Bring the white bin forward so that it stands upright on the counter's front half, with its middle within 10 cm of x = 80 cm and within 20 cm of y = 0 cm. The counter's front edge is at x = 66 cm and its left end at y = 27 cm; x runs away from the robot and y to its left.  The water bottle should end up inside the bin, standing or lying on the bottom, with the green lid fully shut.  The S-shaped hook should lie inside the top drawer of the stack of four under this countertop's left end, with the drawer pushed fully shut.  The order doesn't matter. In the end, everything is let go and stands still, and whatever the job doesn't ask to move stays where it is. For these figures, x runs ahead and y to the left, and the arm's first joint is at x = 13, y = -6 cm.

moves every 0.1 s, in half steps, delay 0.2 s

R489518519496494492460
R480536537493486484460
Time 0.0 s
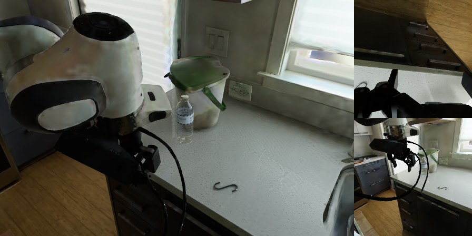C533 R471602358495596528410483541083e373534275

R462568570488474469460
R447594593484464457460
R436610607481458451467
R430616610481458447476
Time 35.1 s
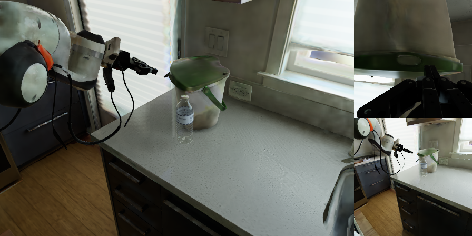C533 R478603492584545530466501594000e413543358

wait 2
R498500504
R505516514502502500500
R511532527502506500500
R518550539502510498500
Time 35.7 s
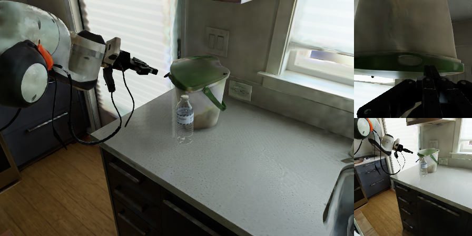C533 R479603492584545530466501594000e414543358

R525562551500514496500
R531564562500514494500
R533562566500514494500
R537546560502512496500
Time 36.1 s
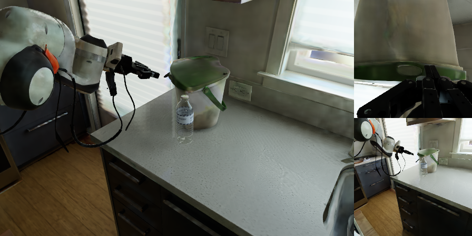C533 R480609494585545527469500595000e415547361

R541530552502510496500
R544514542502508496500
R544506534500506496500
R535502528
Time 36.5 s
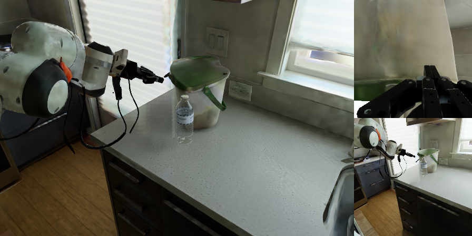C533 R485616499587544524473500596000e417555368

R527504525
R517504523
R511506521
R507506518
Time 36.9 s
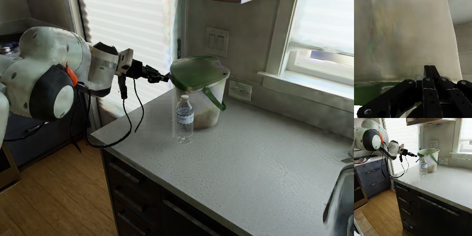C533 R489616501587543523475498597000e418558371

R505508516
R505508516
R505506514
R505500510
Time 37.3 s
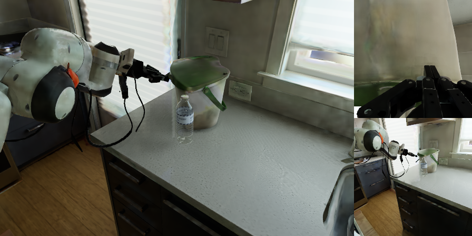C533 R490616502587543523475498597000e419559371

R504496506
R502494502
R502494498
R500496496
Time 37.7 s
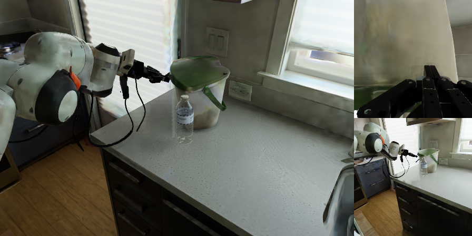C533 R490617504588542522475500597000e418562373

R500498496
R498500496
R498500496
R498500496
R498500496
R498500496
R498500496
R498500496
R498500496
R498500496
R498500496
R498500496
R498500496
R498500496
R498496496
R500490496
R500484496
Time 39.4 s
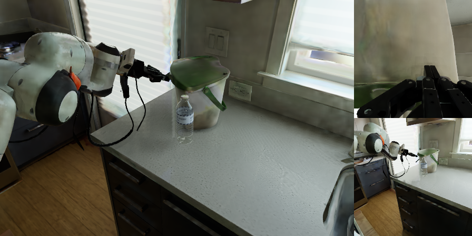C533 R490616504588542522475500597000e418562373

R500482496
R500482496
R500484496
R502484496
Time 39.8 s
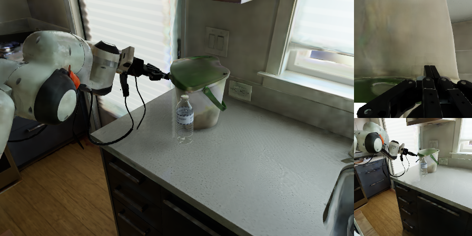C533 R490614504588541523475500597000e418562373

R502482498
R504474498500500498500
R508466498500502496500
R510460499500500494500
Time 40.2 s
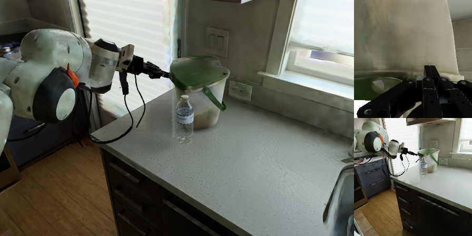C533 R490612504588542523475500597000e418561373

R510454501501500490500
R512446505503494488500
R516440507503490484500
R518432509503484484500
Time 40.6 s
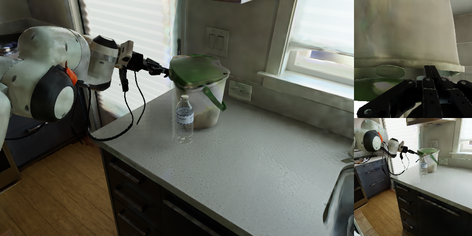C533 R491607504589540523475500597000e417559372

R517428511503480484500
R521422511503476488500
R523418511503474490500
R529412512502474492500
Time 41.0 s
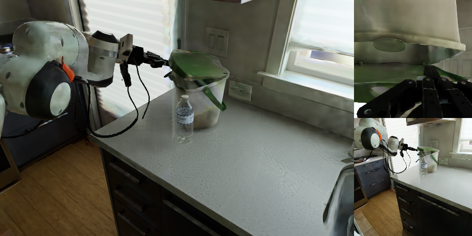C533 R492598504590534528471500596000e417556369

R533408512502472492500
R539406514503472490500
R543408516503472490500
R551412521505474490500
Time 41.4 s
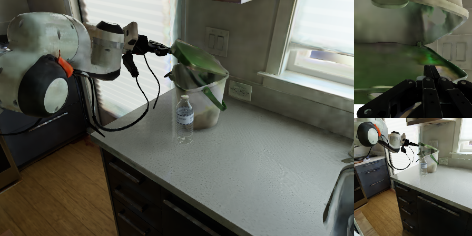C533 R497585505588531538461500592000e419552365

R557412525505474488500
R566416532507476488500
R572418534507476488500
R580432536507478488500
